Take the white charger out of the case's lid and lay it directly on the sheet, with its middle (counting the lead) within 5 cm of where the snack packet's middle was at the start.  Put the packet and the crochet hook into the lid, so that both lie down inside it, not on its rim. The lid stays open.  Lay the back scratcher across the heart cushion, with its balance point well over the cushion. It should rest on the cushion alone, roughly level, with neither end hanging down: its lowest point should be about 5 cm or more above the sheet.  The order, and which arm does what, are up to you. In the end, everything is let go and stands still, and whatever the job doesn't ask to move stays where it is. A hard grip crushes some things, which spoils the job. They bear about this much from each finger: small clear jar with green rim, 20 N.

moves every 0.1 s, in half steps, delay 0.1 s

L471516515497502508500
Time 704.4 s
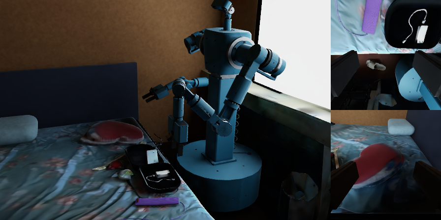C520 R462676792414539468465499593072e598657846 L513675591499600502467498594072e568649603

L440528529495508515500
L422540544495510519500
L409546552494510523500
L408548554494512523500
L406548553494512523500
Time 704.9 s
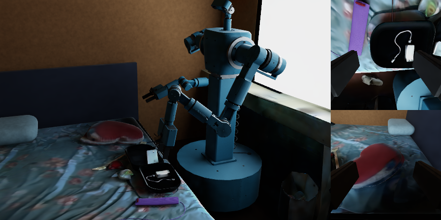C520 R462676792414539468465499593072e598657846 L493685602481598498472496596072e569653610

L408548554494512523500
L408548554494512523500
L408550554494510523500
L408550554493510525500
L408550554491512524500
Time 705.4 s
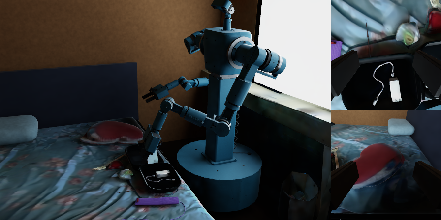C520 R462676792414539468465499593072e598657846 L467699616457590496482496598072e569656618

L406550553492512523500e481492512
L412546549494510521500e476486506
L419548541492510521500
L438548524493506512500
L459550508
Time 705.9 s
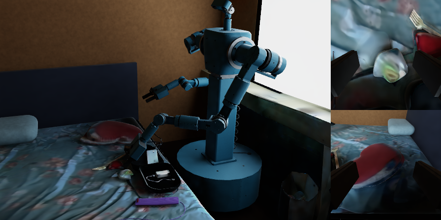C520 R462676792414539468465499593072e598657846 L443714630439579495491499600072e565654624

L478524501e473478492
L494498498e491490484
L496496494
L497496497
L497496497
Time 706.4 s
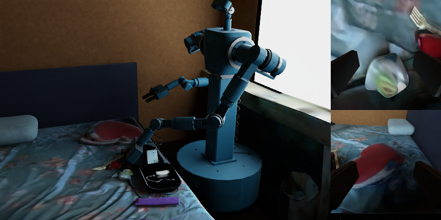C520 R462676792414539468465499593072e598657846 L439718631438579495491499600072e561651625

L499498497
L499498497
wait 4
L497522501500504500500
L497544503501508498500
L496546501
L492540499
L495530502e484486496
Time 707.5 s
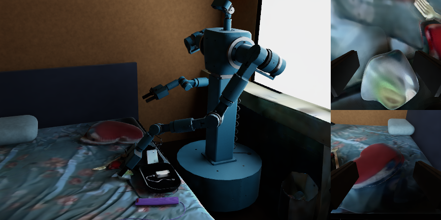C520 R462676792414539468465499593072e598657846 L438727631439579497495500600072e558649624

L497520501e488488491
L496514499
L499514497
L498508499
L499500502
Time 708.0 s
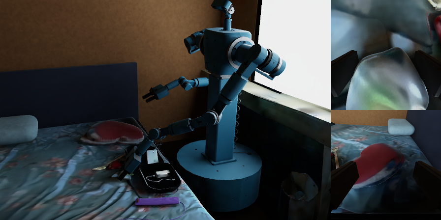C520 R462676792414539468465499593072e598657846 L438732631439579497495500600072e555646625

L499498502
hold
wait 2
L500500500500500500494
L500500500500500500494
hold
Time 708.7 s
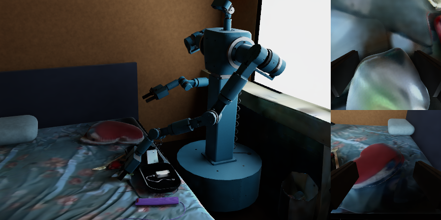C520 R462676792414539468465499593072e598657846 L437732631439579497495500600070e555646625

hold
hold
L500500500500500500507
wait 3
L500482500
L503464499
L506444500
L510430495
L527434491501506503500
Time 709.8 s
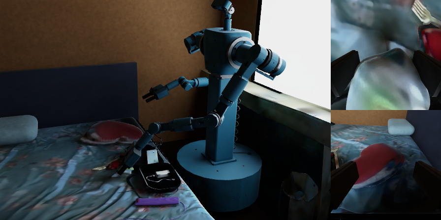C520 R462676792414539468465499593072e598657846 L438722631439579497495500600070e559648620

L544446484501510503500e546520432
L562470476500528500500e555510401
L575490470498546499500
L588498462498546499500
L596502458498546499500
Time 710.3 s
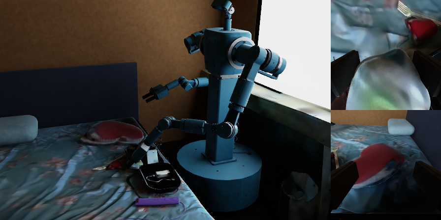C520 R462676792414539468465499593072e598657846 L453712626440579514521500598069e572650598

L596502458498546499500
L596502458498546499500
L596502458498546499500
L595500456498544499500e546450427
L582502462499542497500e534466453
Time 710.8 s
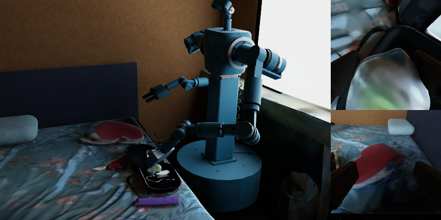C520 R462676792414539468465499593072e598657846 L480712617452579539564501577069e587638569

L569504470501540498500
L543522482500520500500
L521542484
L512528496
L504506501
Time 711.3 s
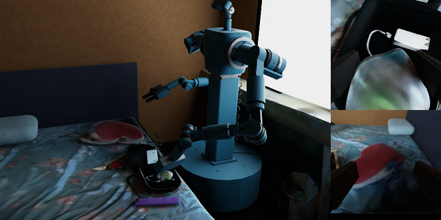C520 R462676792414539468465499593072e598657846 L493717611462579548579501561069e592634563

hold
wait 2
L493516495500508500500
L488532493500516500500
L488534491500510500500
L491532495500504500500
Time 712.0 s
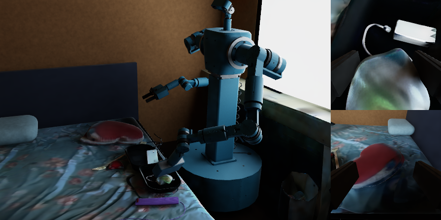C520 R462676792414539468465499593072e598657846 L492722610466579550583501555069e589635565

L497526497
L498518499
L501516498
L501516498
L500508500
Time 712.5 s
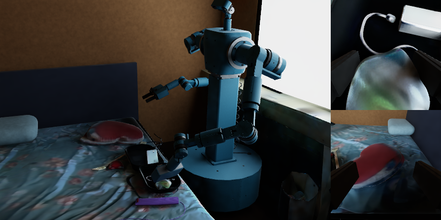C520 R462676792414539468465499593072e598657846 L491728609466579551584501554069e586637569

hold
hold
hold
L500500500500500500514
hold
hold
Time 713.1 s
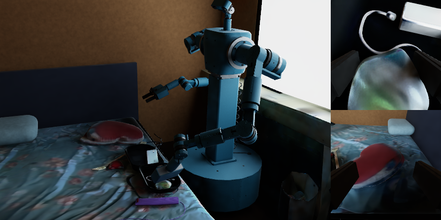C520 R462676792414539468465499593072e598657846 L491729609466579551584501554071e586638569

hold
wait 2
L500474500
L500450500
L504448508500494500500
L503452520499486497500
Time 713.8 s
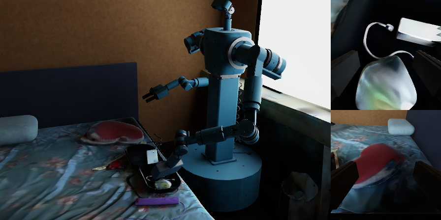C520 R462676792414539468465499593072e598657846 L491722611465579551583500556071e588637567

L506470524498462495500
L505486521496440492500e561550518
L510494531497432490500e562586557
L508494541499430491500
L509498546497430490500
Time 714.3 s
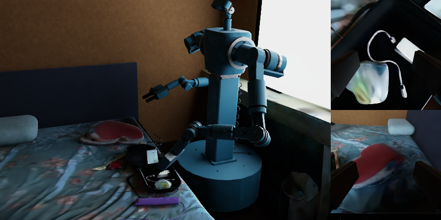C520 R462676792414539468465499593072e598657846 L492716616453583528547497588071e598645572

L506498547496434492500
L506496549499434491500
L506496547501434492500
L504496542500444494500
L503498537500452494500
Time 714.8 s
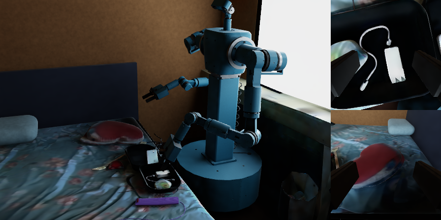C520 R462676792414539468465499593072e598657846 L494714625453588493483499599071e598665604

L501498522499476497500
L498498510
hold
hold
hold
L503526497500500500473
